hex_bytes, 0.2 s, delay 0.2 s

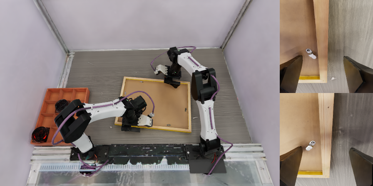R 206 930 616, -13 99 0, 11 1 99, 80. L -89 929 329, 12 99 -2, -12 0 -99, 71. Camera 954, -2 87 50, 100 2 0

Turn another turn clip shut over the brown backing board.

8057E58068257FC8098848107F58058118097FF8A9
